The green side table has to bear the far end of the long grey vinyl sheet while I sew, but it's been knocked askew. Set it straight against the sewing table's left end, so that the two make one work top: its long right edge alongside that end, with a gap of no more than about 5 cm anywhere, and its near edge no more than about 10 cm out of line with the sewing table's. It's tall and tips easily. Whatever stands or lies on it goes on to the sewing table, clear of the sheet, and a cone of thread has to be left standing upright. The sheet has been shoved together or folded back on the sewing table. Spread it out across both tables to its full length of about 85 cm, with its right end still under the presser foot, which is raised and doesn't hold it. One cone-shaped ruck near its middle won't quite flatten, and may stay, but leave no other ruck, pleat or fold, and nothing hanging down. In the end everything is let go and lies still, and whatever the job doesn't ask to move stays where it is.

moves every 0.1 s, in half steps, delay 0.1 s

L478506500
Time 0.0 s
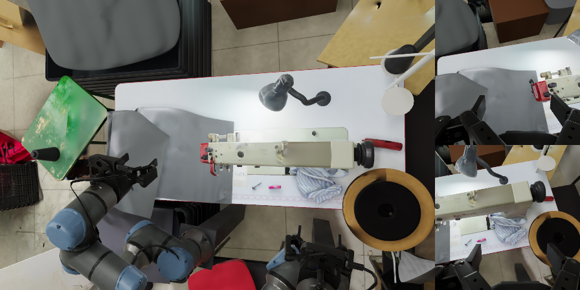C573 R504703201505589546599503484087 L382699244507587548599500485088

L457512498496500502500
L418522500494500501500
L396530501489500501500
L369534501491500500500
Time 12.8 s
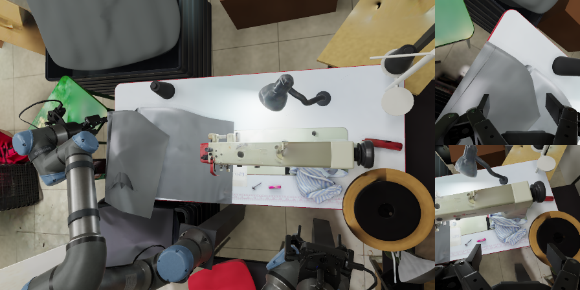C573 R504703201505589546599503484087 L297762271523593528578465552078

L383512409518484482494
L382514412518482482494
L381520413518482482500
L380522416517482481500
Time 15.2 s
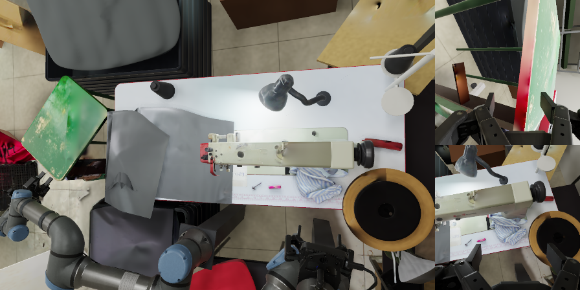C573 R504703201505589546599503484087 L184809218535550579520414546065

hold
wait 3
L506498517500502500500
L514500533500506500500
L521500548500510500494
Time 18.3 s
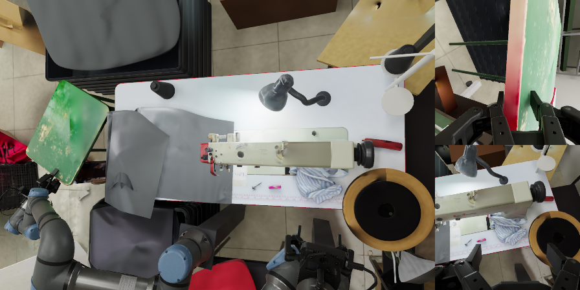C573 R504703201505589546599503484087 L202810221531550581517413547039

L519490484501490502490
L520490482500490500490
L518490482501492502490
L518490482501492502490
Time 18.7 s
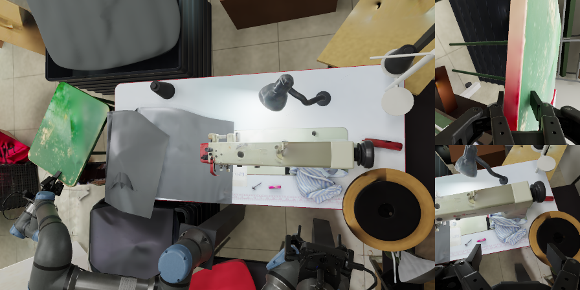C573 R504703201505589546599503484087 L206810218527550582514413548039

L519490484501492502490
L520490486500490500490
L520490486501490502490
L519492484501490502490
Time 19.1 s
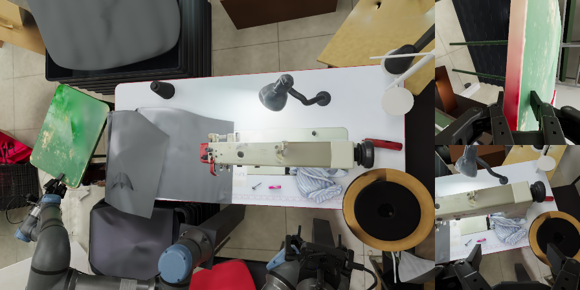C573 R504703201505589546599503484087 L210810216522550583512414549039

L521490483501492502490
L522490485501492502490
L522492485501492502490
L520492486501492502490
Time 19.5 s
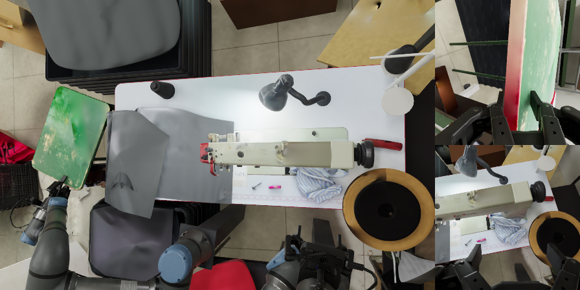C573 R504703201505589546599503484087 L214810214519550584510414549038

L521492488501492502490
L523492487501490502490
L523492487501490502490
L522492485500490500490
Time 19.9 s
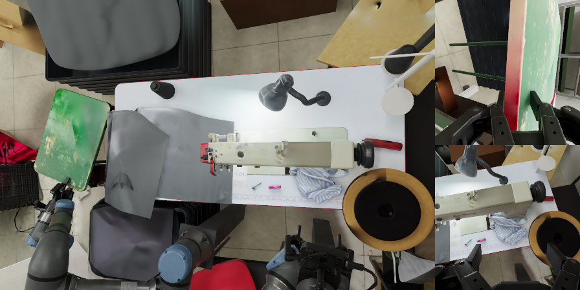C573 R504703201505589546599503484087 L219810212513550586507413550038

L520492486500492500490
L522492485501492502490
L522492485501492502490
L522492485501492502490
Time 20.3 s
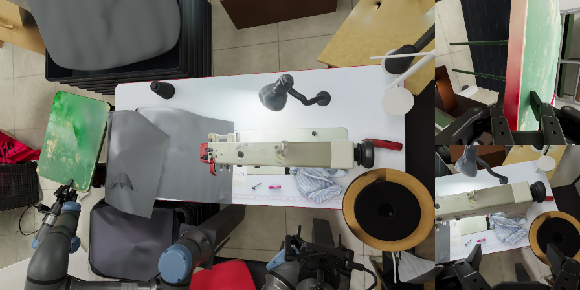C573 R504703201505589546599503484087 L224810209509550586504413550038

L521492488501490502490
L521492488501490502490
L523492487501490502490
L523492487501492502490
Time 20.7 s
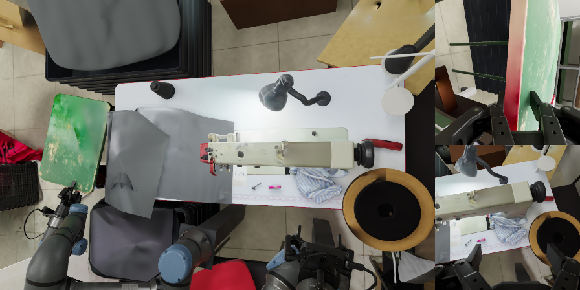C573 R504703201505589546599503484087 L228810208505550586502413550038

L523492487501492502490
L522492490501492502490
L523492489501492502490
L523492489501492502490
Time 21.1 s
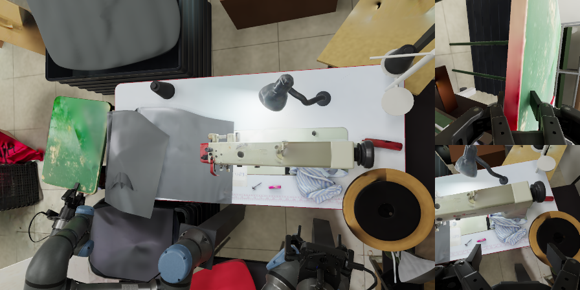C573 R504703201505589546599503484087 L233810206501550587499413550038

L523492489499492503490
L523492491499490503490
L523494491501490502490
L525494492501492502490
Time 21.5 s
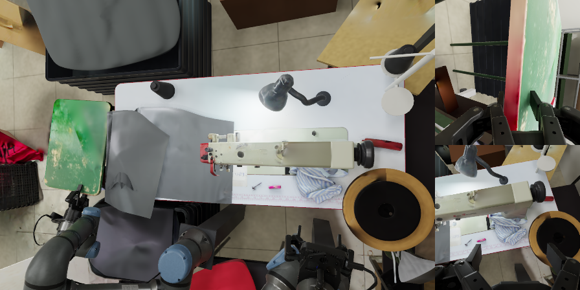C573 R504703201505589546599503484087 L238809204495550586496414550038

L525494492501492502490
L525494492501492502490
L523494493501492502490
L525494492501492502490
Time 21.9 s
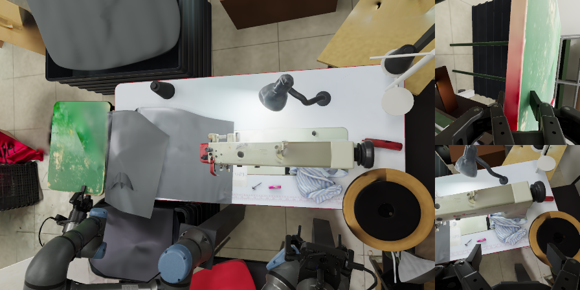C573 R504703201505589546599503484087 L243809203491550586494413550037

L526494494501492502490
L526494494501490502490
L524494495501492502490
L524494495500492500490
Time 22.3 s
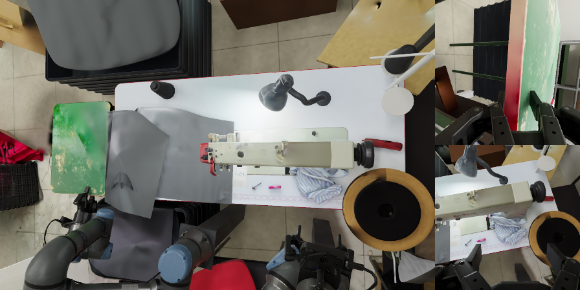C573 R504703201505589546599503484087 L247809202487550586492413549037

L524494495500492500490
L514494498
L505494497
L497494499
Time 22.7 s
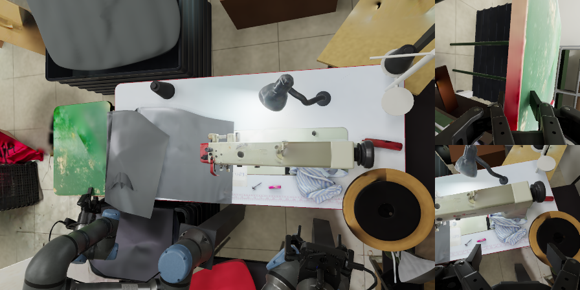C573 R504703201505589546599503484087 L251809201484550585489414549037

L497494499
L497494499
L497494499
L497494499
L497494499
L497494499
L497494499
L497494499
L497494499
L497494499
R482514500 L497496499501500502525
R462530500497498499500 L497496499501500502525
R428558499496496500493 L499498498501500502525
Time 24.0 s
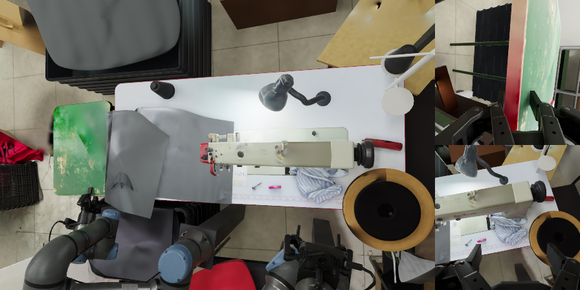C573 R502705201505589546599503484087 L251809202484550585489413549041

R410574497494494501493 L501504497499500503518
R390588497494494501488 L503504474498500501505
R386592497493494499494 L506504453
R382596499493494499489 L514498431
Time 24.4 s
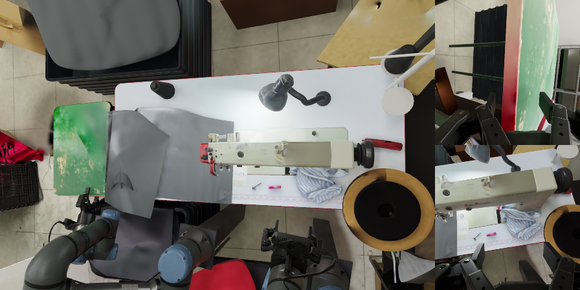C573 R482720201503591542599502487075 L251808198484550585491413549062

R383596496491494500493 L520494426
R383596496491494500489 L542488425504502498500
R383596496493492499494 L561484429506508499500
R386596497493492499489 L594476437511514499495
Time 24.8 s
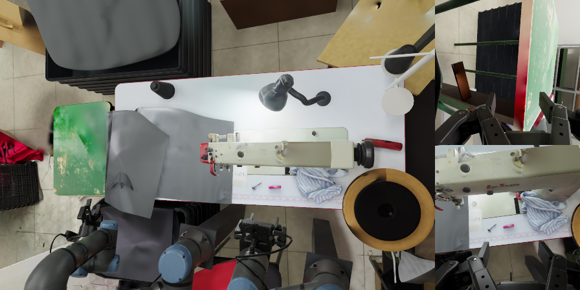C573 R461738200502593538600501491064 L258806185486548587491412547062

R386596497491492500493 L614470441513516498495
R387600496490494498486 L630468447514516498492
R390602497490492498492 L631470450514518498500
R394608497493494499489 L637476461514518498494
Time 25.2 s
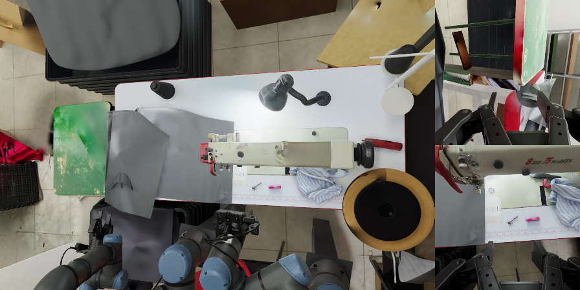C573 R440756200501595532600500496050 L280800175496540592495408540054

R398610500494494501500 L638480469514516498500
R412612502496496500492 L642488481513514496494
R430610502495494498500 L642492487512512497500
R451584504496496500494 L634496493511512495495
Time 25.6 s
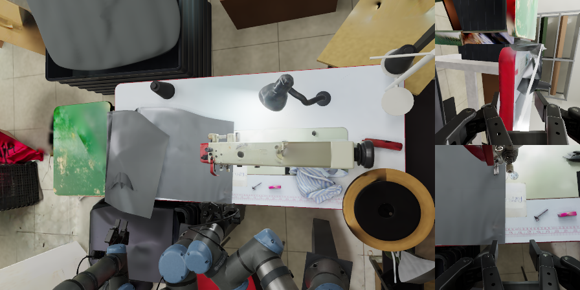C573 R423776200500596529600500499042 L305797171506531595497405532048

R465564501 L626496495509512496500
R482530500 L594498497507510497500
R492514497 L570500498505506497500
L534502497
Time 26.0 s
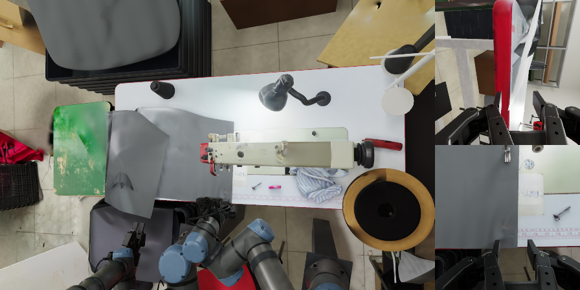C573 R419784201500596528600500500040 L322796171512526596497404527046

L517502498
L505502497
L504502498
L504502500
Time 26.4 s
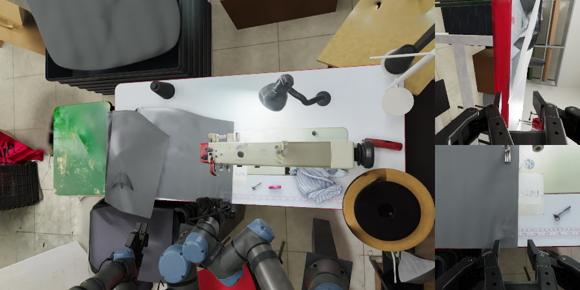C573 R419784200500596528600500500040 L325796171513525596496404526046

L504502500
L504502500
hold
hold
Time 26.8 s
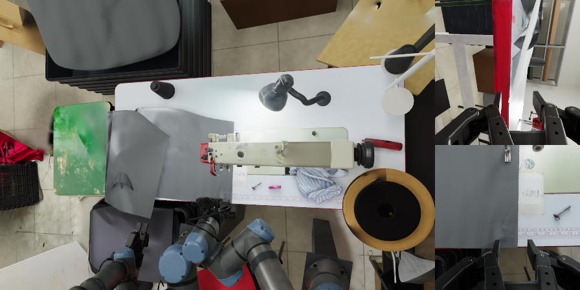C573 R419784200500596528600500500040 L326796171513526596496404526046

hold
R495504507501508511500 L482500504503496510500
R491508513503518521500 L462498509505492520500
R484518527506538539500 L446498517507490528500
R481524534506550550500 L447498519507490528500
R475530541508560563500 L456500523505492524500
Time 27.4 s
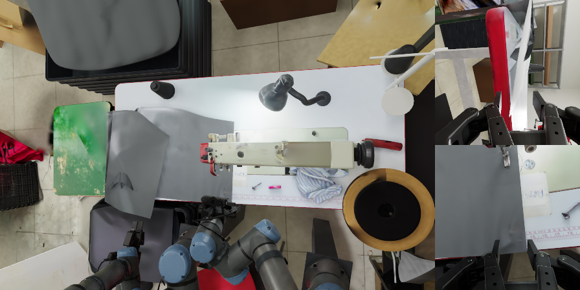C573 R416786203488594532597517486040 L319796173505524597507403524046

R473530542507562565500 L466500525505492520500
R474532543508564567500 L479502530503496510495
R476530543507562565500 L486502531502498504495
R482526533506552555500 L493504532500500500495
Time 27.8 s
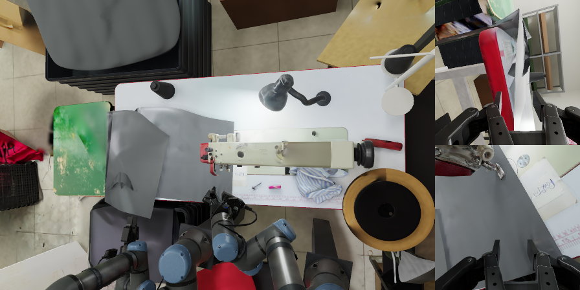C573 R411792212463579549563560451040 L312796178498522598517404522041

R489520523505542542500 L496504533
R492524520504524522500 L499506531
R489530519502510508500 L499506531
R490528516 L498506532
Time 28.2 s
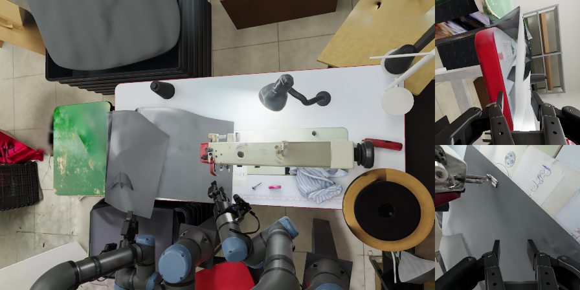C573 R409795216459571558541571442040 L312797183498522598518404522041

R494522512 L498506532
R498516505 L499500521500500496485
R498514505 L502496508500498491485
R500510504 L500482500500494478477
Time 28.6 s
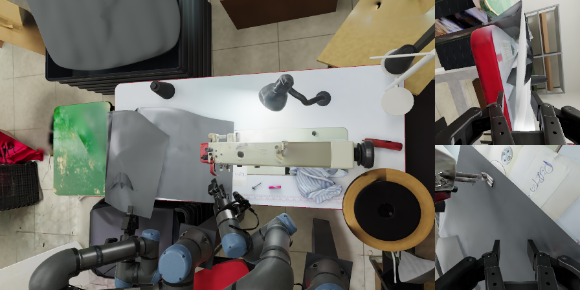C573 R408799217459571558541571443040 L311797188498522598515404522026

R499512503 L500472500501492469491
R503512501 L494456501500488453489
R503512501 L491450500500484445500
R504512498 L483442502502482435483
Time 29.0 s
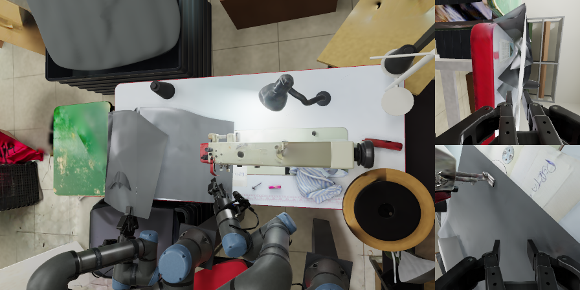C573 R407799218459570559541572443040 L311792188497522597492403522016

R502512499 L479440501502480430485
R504512498 L468440502502482430486
R503512501 L463444502502482430488
R500500500500500500500 L500500500500500500489
